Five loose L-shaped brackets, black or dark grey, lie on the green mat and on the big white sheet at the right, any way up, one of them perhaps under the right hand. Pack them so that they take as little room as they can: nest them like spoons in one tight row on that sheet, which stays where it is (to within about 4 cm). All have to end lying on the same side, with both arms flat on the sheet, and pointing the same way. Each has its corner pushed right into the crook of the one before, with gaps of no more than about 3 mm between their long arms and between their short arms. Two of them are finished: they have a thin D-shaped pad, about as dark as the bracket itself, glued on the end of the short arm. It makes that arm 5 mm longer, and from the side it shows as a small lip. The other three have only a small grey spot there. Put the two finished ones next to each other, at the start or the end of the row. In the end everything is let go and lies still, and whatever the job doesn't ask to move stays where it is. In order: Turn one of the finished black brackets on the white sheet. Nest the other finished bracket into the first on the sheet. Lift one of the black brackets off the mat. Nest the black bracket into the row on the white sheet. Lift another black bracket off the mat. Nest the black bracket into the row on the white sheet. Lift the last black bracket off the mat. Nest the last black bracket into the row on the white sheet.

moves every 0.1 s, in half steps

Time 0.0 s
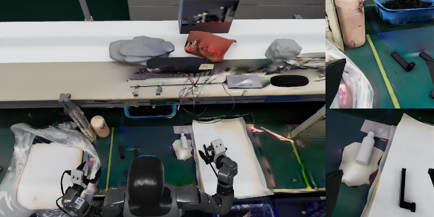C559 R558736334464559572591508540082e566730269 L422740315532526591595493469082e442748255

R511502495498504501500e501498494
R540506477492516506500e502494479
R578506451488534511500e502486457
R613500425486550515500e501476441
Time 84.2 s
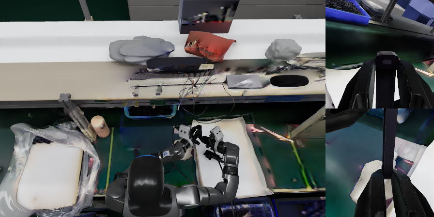C559 R553740348432547556572531562007e570721281 L550726357565509576570453446019e478730310

hold
hold
L502498499500500500531
L500500500499500498531
L502500499499500498525
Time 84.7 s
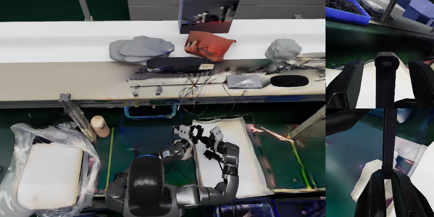C559 R553740347431547555572531562007e570721281 L550726357565509576570453446046e478730310

L502500499500500500506
hold
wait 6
R523506516
R545510530499498498493
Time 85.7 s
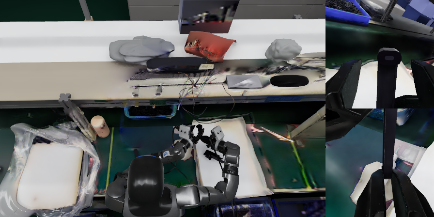C559 R554739349430545556571532563007e570721282 L550726357565509576570453446049e478730310

R562528508494496485493
R567546473490496475493
R559552445486492466493
R551544440488490462493
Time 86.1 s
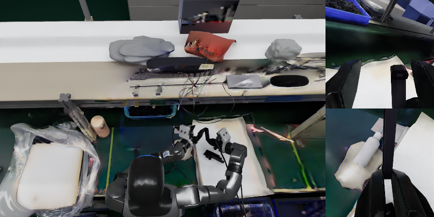C559 R565746345436557551574526562007e571718283 L550726357565509576570453446049e478730310

R532526458492492471493
R525516466494488470493
R528518464491486465493e510466479
R535524456486484459493e510458476
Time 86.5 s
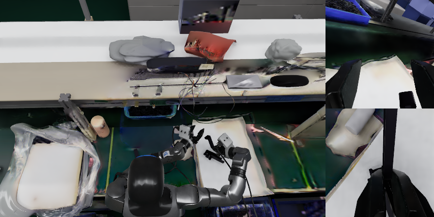C559 R571750337446572543574515566007e573714278 L550726357565509576570453446049e478730310

R529524458486484461493
R523518462485484464493
R526514463484484463493
R529508468484482460493
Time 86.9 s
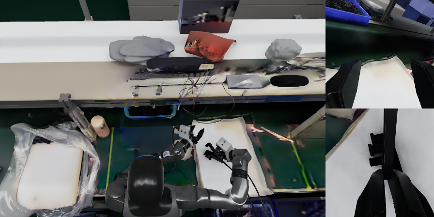C559 R575753329459586531570507571007e574708275 L550726357565509576570453446049e478730310

R527506469483482461493
R527508469483482461493
R527514469481482462493
R527518472482484464493
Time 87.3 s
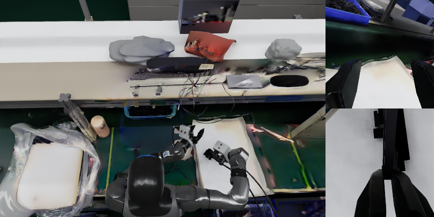C559 R579755324476595518562501578007e574703274 L550726357565509576570453446049e478730310

R525518476483486468493
R522520475482488474493
R521516481485490479493
R519516482488492482493
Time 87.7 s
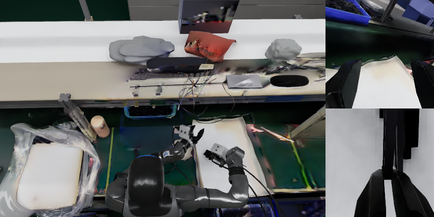C559 R581757321488599508556500583007e574701275 L550726357565509576570453446049e478730310

R519516485489494484493
R517514486490494482493
R517512486490494482493
R515510487491494487493
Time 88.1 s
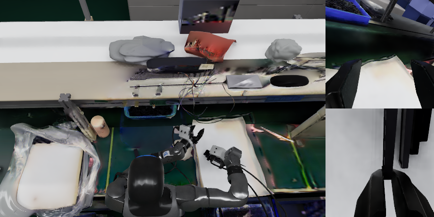C559 R582759319495600503553500585007e574700276 L550726357565509576570453446049e478730310

R513506491493496490493
R511504495495498493493
R509502496498500494493
R511500498
